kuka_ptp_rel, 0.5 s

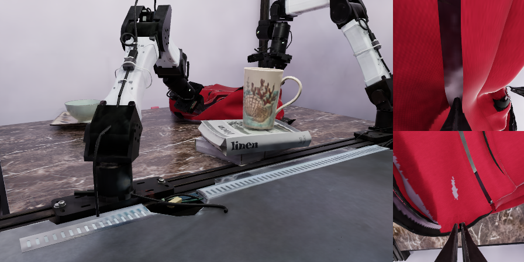R joints 9 121 114 -83 -12 -75, 403 -326 132, -2 22 -98, 99 -16 -6, 9. L joints -39 143 112 -14 23 -60, 450 -51 39, 25 -72 -65, 8 -65 75, 0. Camera -552 563 269, 83 -49 -25, -51 -86 -1

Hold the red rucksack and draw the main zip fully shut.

R: GRIP(0.0)
L: PTP_REL {A1 0.00, A2 0.08, A3 0.15, A4 -0.09, A5 0.03, A6 0.00}
